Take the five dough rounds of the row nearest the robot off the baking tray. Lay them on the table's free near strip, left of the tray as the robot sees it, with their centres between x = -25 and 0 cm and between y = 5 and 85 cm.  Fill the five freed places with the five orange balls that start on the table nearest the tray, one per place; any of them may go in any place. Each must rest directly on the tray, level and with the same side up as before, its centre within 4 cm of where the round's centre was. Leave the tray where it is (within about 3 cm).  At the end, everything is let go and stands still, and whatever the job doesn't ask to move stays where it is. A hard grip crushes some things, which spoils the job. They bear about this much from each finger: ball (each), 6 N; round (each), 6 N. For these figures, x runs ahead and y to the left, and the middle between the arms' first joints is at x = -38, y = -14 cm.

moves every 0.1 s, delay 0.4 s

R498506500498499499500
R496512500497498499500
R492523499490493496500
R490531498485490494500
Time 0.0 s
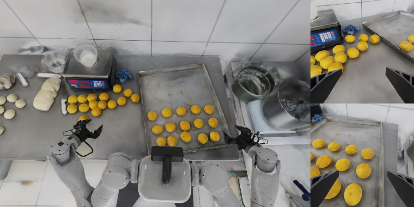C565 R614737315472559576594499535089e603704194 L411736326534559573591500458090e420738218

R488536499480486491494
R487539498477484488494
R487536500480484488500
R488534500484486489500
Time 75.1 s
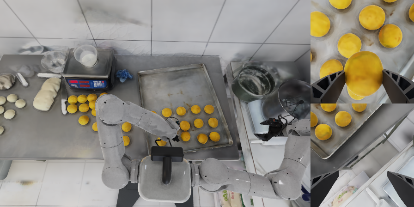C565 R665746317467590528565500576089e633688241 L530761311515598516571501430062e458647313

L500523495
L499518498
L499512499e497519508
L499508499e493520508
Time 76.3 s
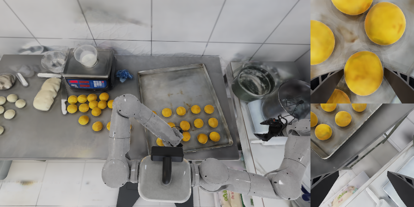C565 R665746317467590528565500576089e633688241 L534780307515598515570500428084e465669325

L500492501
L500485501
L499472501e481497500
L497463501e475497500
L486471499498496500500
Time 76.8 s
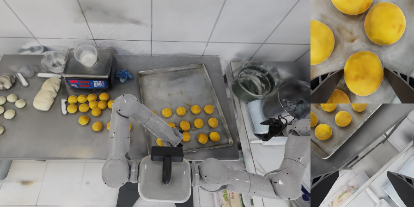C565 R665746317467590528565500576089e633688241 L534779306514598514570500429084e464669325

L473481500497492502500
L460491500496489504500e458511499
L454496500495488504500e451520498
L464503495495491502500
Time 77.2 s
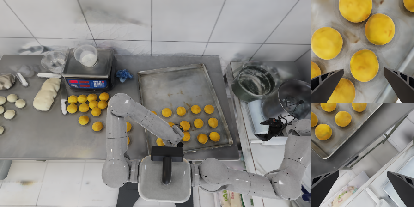C565 R665746317467590528565500576089e633688241 L531767306513598513571500430084e455668325

L477504498498495501500
L489503499
L496501501e494508500
Le497508501
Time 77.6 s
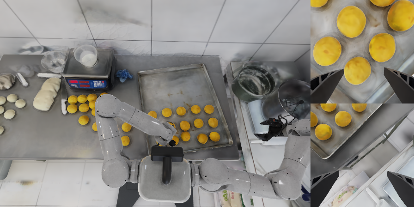C565 R665746317467590528565500576089e633688241 L517765306507599509580500440084e443670324

hold
hold
hold
hold
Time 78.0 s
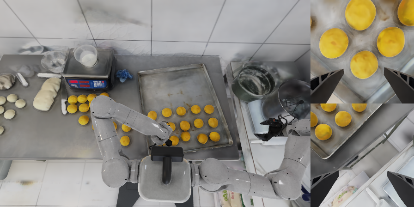C565 R665746317467590528565500576089e633688241 L512766305506599508581500442084e438672323

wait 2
L500505500
L501510500
L501518498
L501523498e503522506
L500523497e502524505
L499522496
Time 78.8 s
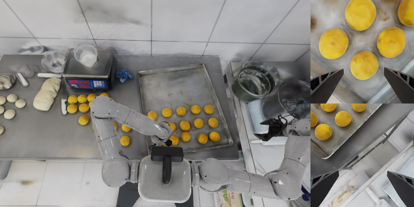C565 R665746317467590528565500576089e633688241 L512768306506599509581500442084e438675324

L499517497
L500513497
L500509498
L500506499
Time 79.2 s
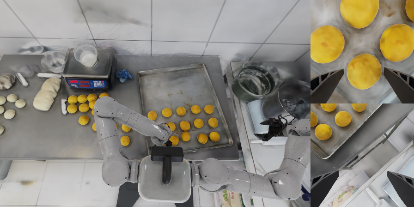C565 R665746317467590528565500576089e633688241 L513776306506599509581500442084e439681325

L500503499499500500482
L500501499499500500482
L500501499500500500490
hold
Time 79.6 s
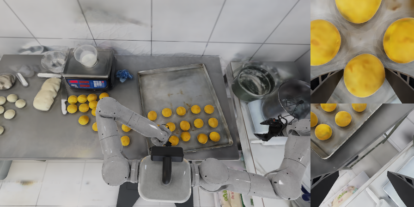C565 R665746317467590528565500576089e633688241 L513780306506599509581500442084e440684326

hold
hold
L500498499
L500494499
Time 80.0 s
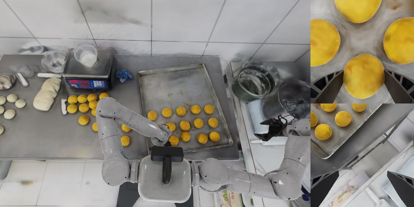C565 R665746317467590528565500576089e633688241 L513780306506599508582500442068e440684326

L500484499
L501476502e492493497
L501471503e491490496
L502470502
L502476503
L501483504
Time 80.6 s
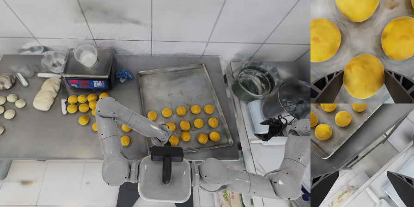C565 R665746317467590528565500576089e633688241 L512775305505600508581500442068e439681325

L500491502
L501496502
hold
hold
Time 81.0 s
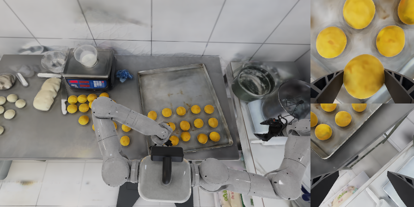C565 R665746317467590528565500576089e633688241 L513766305506600508581500442068e437678324

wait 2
L496499506
L492498510
L481497523
L473497533
L460495544
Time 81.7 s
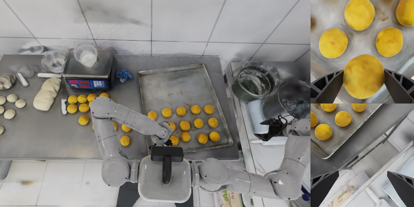C565 R665746317467590528565500576089e633688241 L512765306506599508581500441068e434677323

L452494548
L445494548500497499500
L442494543
L437494533500501500500
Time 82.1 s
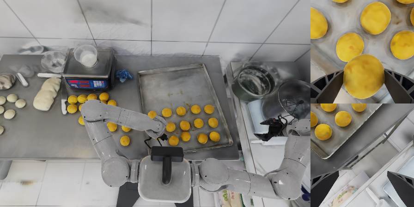C565 R665746317467590528565500576089e633688241 L502764317506600508580500440068e422677316

L433494525500506500500
L431495509500509499500
L419490502501514501500e489432434
L409488483501518501500e485447417
